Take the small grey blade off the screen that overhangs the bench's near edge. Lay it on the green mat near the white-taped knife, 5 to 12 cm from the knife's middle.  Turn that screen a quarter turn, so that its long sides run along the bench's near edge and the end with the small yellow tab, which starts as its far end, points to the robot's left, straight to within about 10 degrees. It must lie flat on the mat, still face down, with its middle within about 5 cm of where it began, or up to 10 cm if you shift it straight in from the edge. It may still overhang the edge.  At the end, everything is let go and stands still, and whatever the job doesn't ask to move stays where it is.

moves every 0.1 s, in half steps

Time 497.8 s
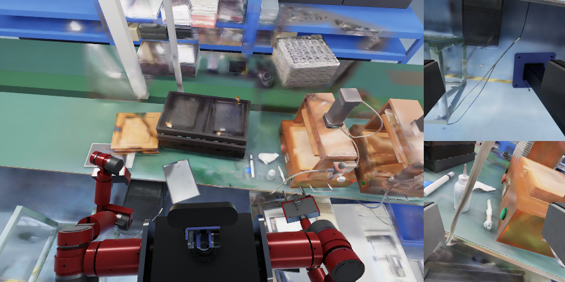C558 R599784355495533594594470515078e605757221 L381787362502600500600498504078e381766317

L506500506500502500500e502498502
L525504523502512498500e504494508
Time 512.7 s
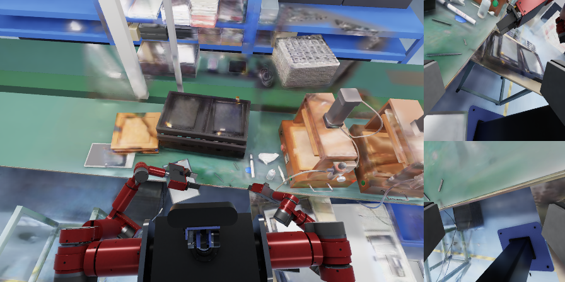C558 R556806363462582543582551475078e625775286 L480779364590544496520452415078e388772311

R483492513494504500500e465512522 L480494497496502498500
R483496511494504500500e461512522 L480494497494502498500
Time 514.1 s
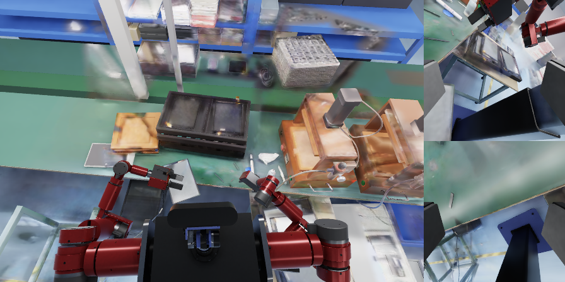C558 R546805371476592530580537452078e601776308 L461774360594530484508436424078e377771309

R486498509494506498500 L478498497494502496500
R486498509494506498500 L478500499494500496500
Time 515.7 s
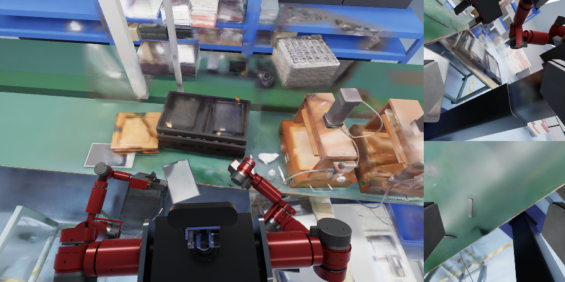C558 R534807377493599511569513429078e580765324 L440777357598514484503418443078e368772302

R486502507492506498500 L476512501490496498500
R486502507494506498500 L480510501492496498500
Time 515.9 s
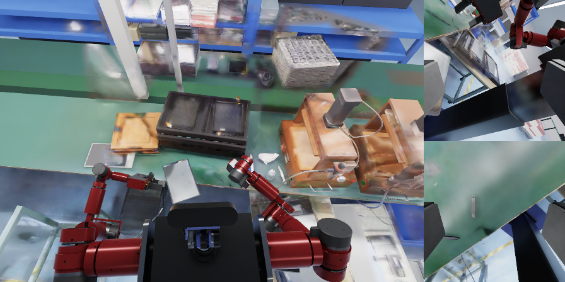C558 R533808378494599509567510427078e578763326 L438778357598513485503416446078e367772301

R488502505494506496500 L482510501494496498500
R490502503496506496500 L482510501494496498500
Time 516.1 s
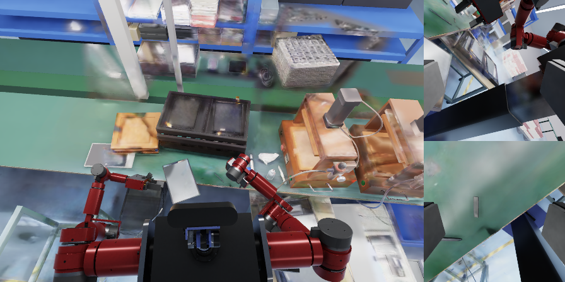C558 R531808378496600507566508425078e576761327 L436779357598512486503415448078e366772301

R490502505496504498500 L484508499494496498500
R492502504496504500500 L486506499494498500500
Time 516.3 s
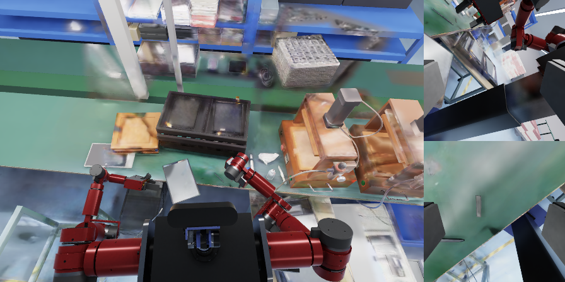C558 R531809379497600505565506424078e575760328 L434780357599511487503414450078e366772300

R494500504 L488508501494498500500
R496500502498502498500 L490508502496496498500
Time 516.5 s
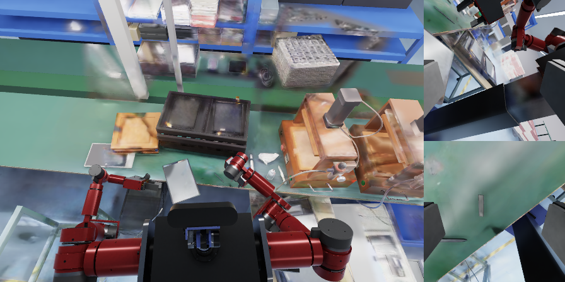C558 R530809379497600505564506423078e574759328 L433780358599510487503413451078e365772300

R496500502 L490506502496498500500
R494500502498502500500 L492506502496498500500
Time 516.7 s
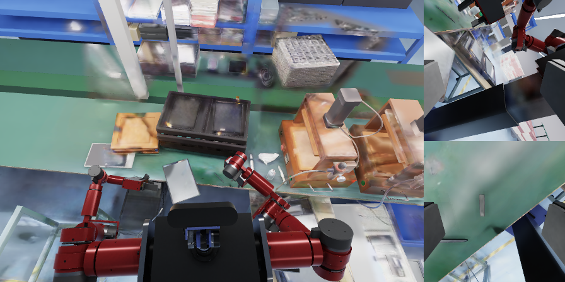C558 R530809379498600504564505423078e573759328 L432781357599510488503412453078e365772299

R496502502 L492504502
R498502502498502498500 L492504500498498500500
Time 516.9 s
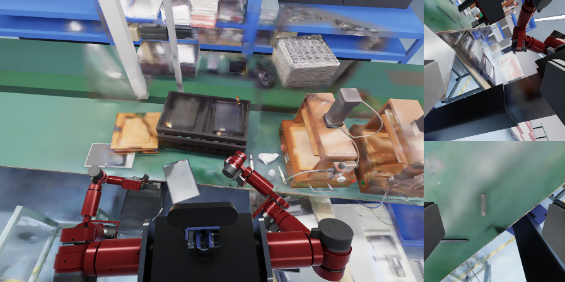C558 R529809380498600503563504422078e572758329 L431782358599509489503411454078e364772299

R498500500e486496499 L494504500496498500500
R496500502 L494504500
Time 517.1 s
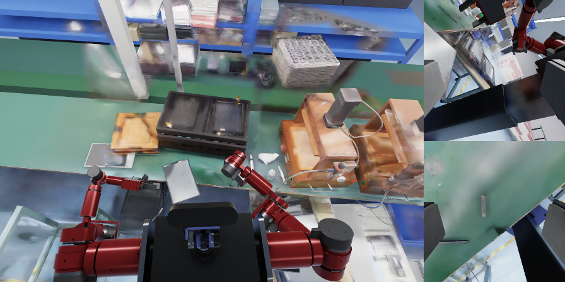C558 R529809380499600503562503422078e571758329 L431782358599509489503411455078e364772299

R494502500498502500500 L494504502498498500500
L496504502
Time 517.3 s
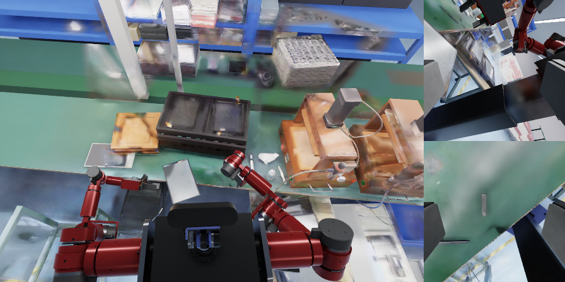C558 R529809380499600502562502421078e571757329 L430782358599509490503411455078e364772299

L496504500498498500500
R498500502 L496502500
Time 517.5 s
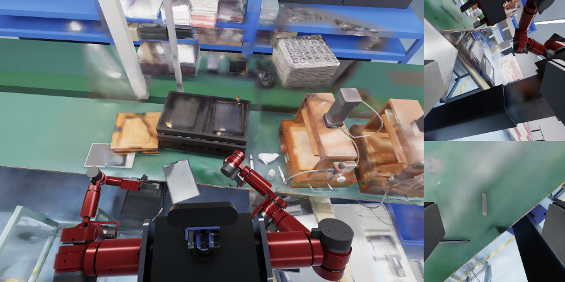C558 R529809380499600502562502421078e570757329 L430783358599509490504410456078e364772298

R498500502498502500500 L496502500498500498500
R498500500 L496504500
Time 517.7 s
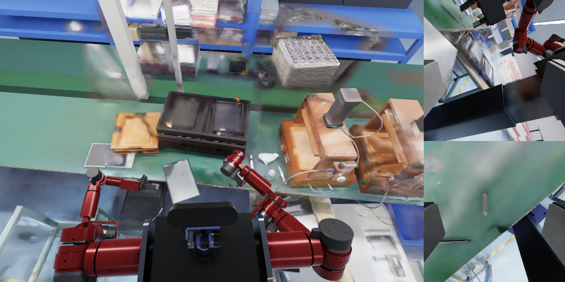C558 R528809380499600501561502421078e570757329 L429783358599508490503410457078e364772298

L496502502498498500500
R498502502 L496502502
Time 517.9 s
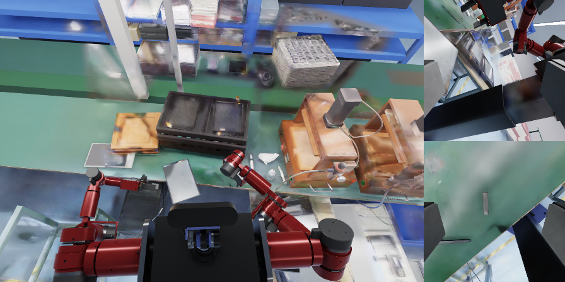C558 R528809380499600501561502421078e570757329 L429783358599508491503410457078e364772298

R496502502498502498500 L496504500
L496502500498498500500
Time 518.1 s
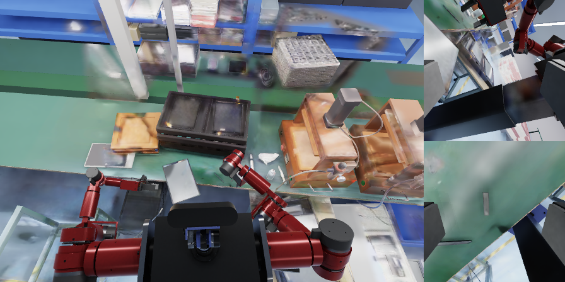C558 R528809380500600501561501421078e569756329 L428784358599508491503409458078e364772298

L496502500
L496504500
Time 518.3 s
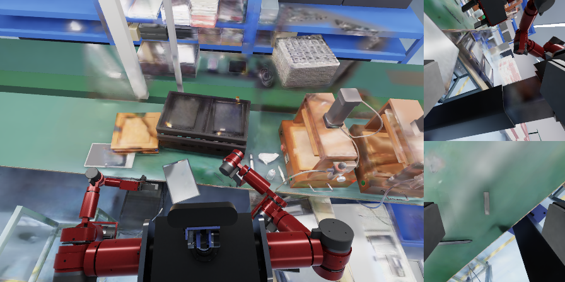C558 R528809380500600501561501421078e569756330 L428784358599508491503409459078e363772298

hold
hold
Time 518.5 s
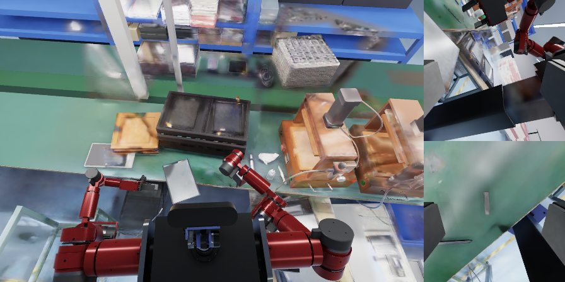C558 R528809380500600501561501421078e569756330 L428784358599508491503409459078e363772298

hold
hold
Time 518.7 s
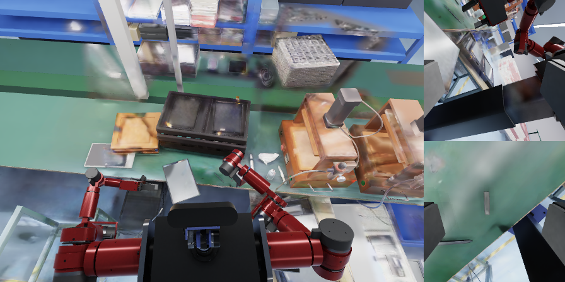C558 R528809380500600501561501421078e569756330 L428784358599508492503409459078e363772298

R498506502498500500460
R498510504498500500460
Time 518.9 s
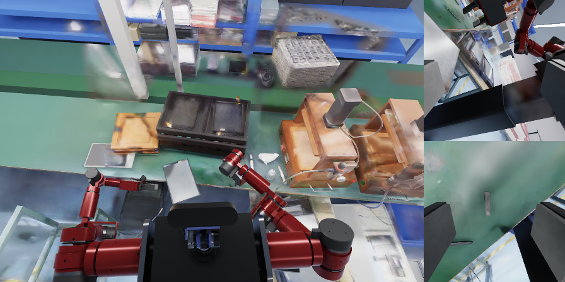C558 R528810380500600500561500420060e569755330 L428784358599508492504409458078e363772298

R500510506500500500460
R500510504500500500467
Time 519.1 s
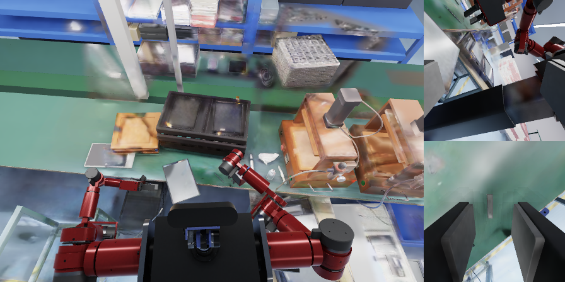C558 R528811381500600500560500420022e569755330 L428784358599508492504409458078e363772298

R500508502500498500482
R500508502500498500495
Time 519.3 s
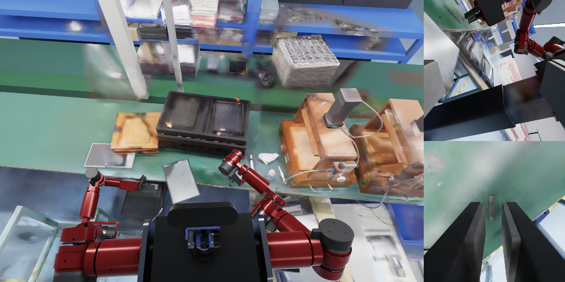C558 R527812381500600500561500421012e569755330 L428784358599508492504409458078e363772298

R500508502
R500506502
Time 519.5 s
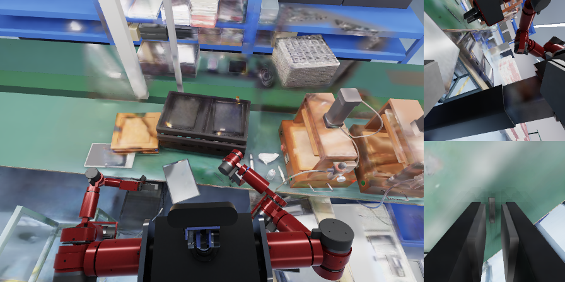C558 R527813382500600500561500421011e568755330 L428784358599508492504409458078e363772298

R500506504
R500506502
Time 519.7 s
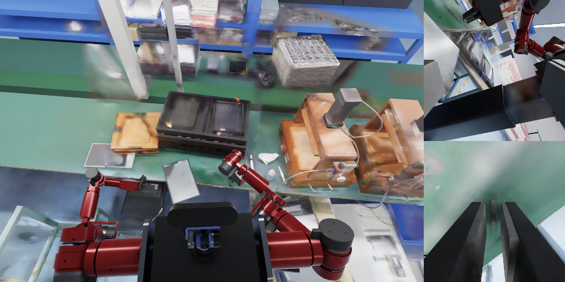C558 R527814382500600500561500421011e568755330 L428784358599508492504409458078e363772298

R500504500
R500504500
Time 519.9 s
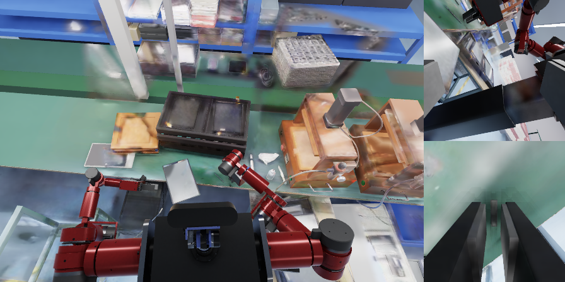C558 R527814382500600500561500421011e568755330 L428784358599508492504409458078e363772298

R500504500
R500504500
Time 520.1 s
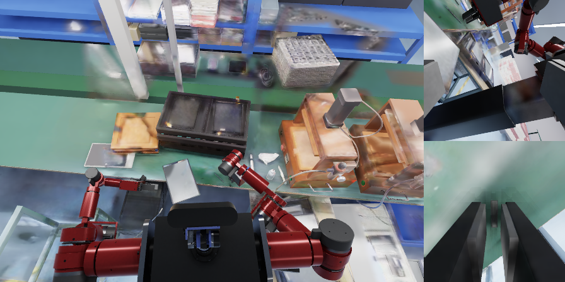C558 R527814382500600500561500421011e568755330 L428784358599508492504409458078e363772298

R500506500
R500506500
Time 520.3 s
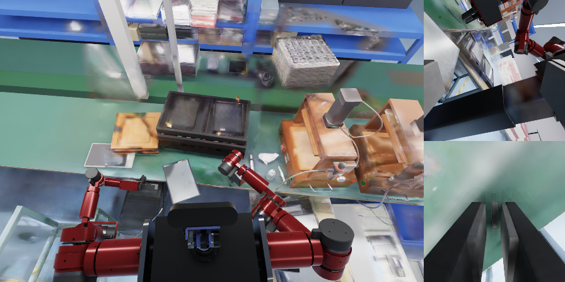C558 R527815382500600500561500421011e568755330 L428784358599508492504409458078e363772298

R502504500
R502504500
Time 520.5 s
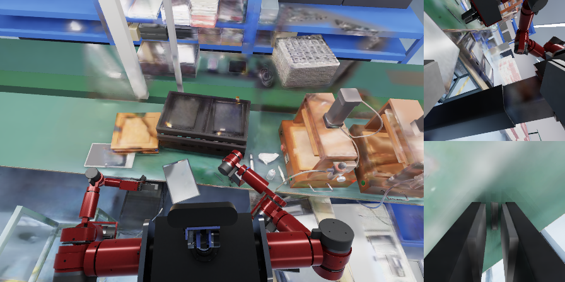C558 R527815382500600500561500421011e568755330 L428784358599508492504409458078e363772298

R500506500
R500506500
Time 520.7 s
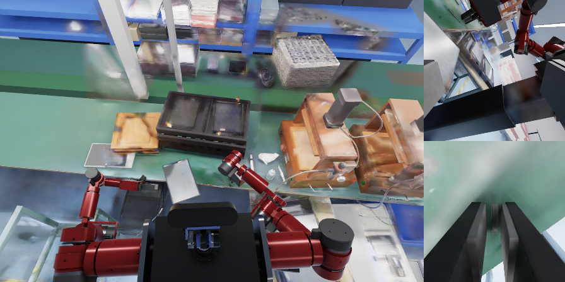C558 R527816382500600500561500421011e568755330 L428784358599508492504409458078e363772298

R500504498
hold
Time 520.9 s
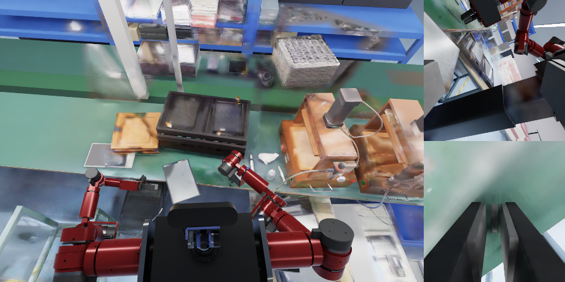C558 R527816382500600500561500421011e568755330 L428784358599508492504409458078e363772298

hold
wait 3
R500500500
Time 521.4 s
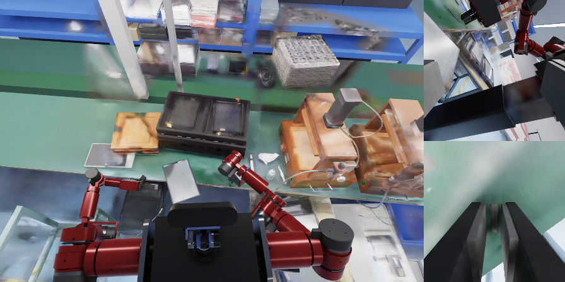C558 R527816382500600500561500421011e568755330 L428784358599508492504409458078e363772298

R500500500500498500490
R502500500500498500490
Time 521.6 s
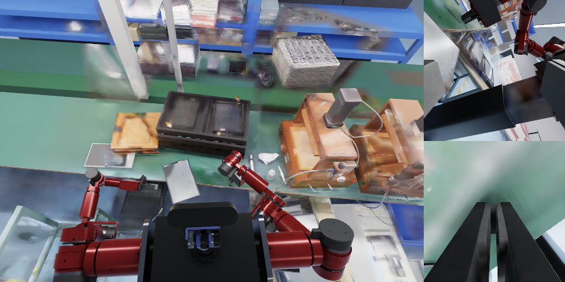C558 R527816382500600500561500421004e568755330 L428784358599508492504409458078e363772298

hold
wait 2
R500484500
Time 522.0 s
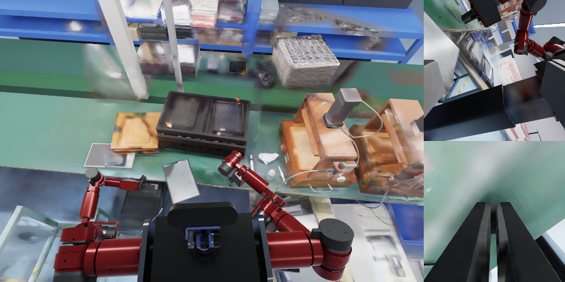C558 R527816382500600500562500421004e568755330 L428784358599508492504409458078e363772298

R500468500
R522464509509502488497
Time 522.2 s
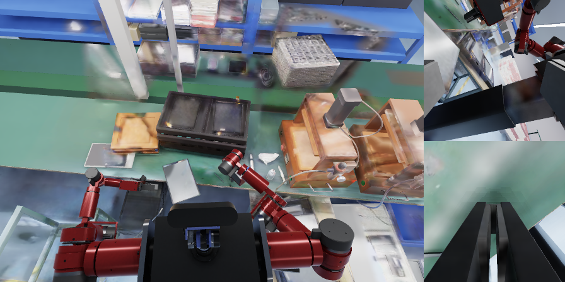C558 R529812382502600501561500421004e568755330 L428784358599508492504409458078e363772298

R545466514517504477497
R549468512519502475497
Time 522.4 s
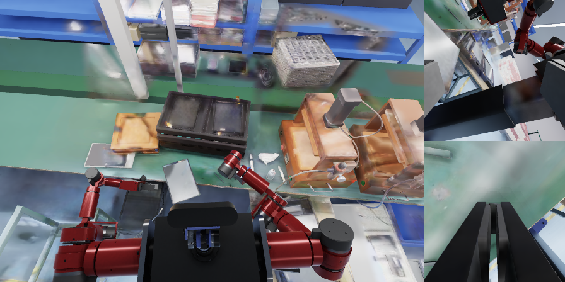C558 R534808384512599508560499420004e569755330 L428784358599508492504409458078e363772298

R549470512519502475497
R549470512519504473497
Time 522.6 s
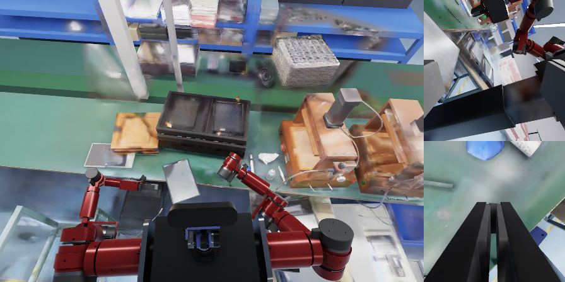C558 R540805385522596515559499419004e570756330 L428784358599508492504409458078e363772298

R551468513519502473497
R551468513519502475497
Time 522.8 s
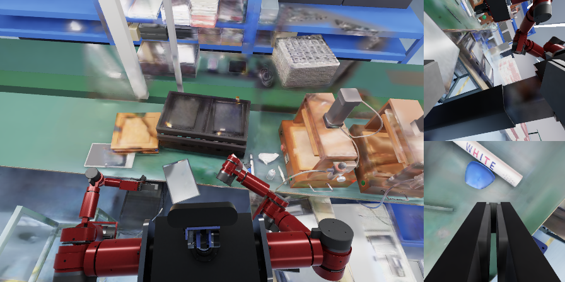C558 R546801387532592522558499419004e571756329 L428784358599508492504409458078e363772298

R552468511519504475497
R528482505511502487497
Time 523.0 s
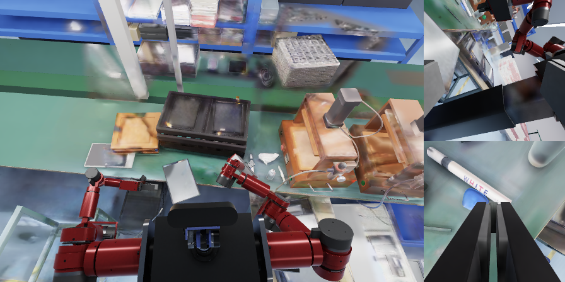C558 R550798388539588527557500418004e572757329 L428784358599508492504409458078e363772298

R504498502
hold
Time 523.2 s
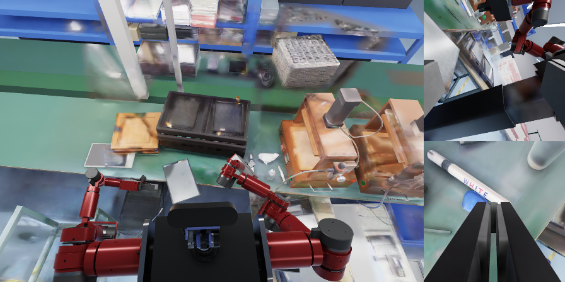C558 R551798388540587528557500418004e572757329 L428784358599508492504409458078e363772298

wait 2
R512502503502500496497
R524504505504500492497
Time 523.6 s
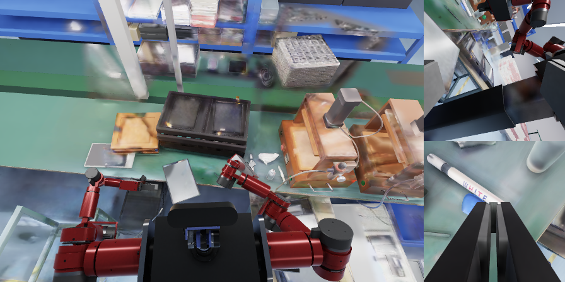C558 R551798388541587528557500418004e573757329 L428784358599508492504409458078e363772298

R528506507504500490497
R528506507504500490497
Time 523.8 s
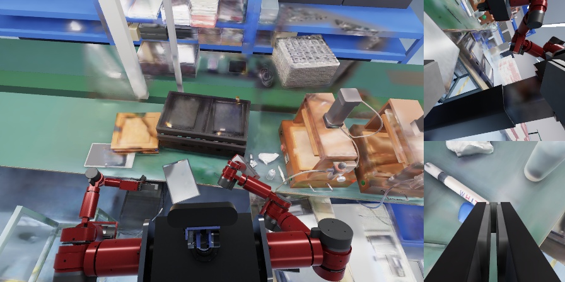C558 R554798389544585530557499418004e574758329 L428784358599508492504409458078e363772298

R528506505506502492497
R518504503504502496497
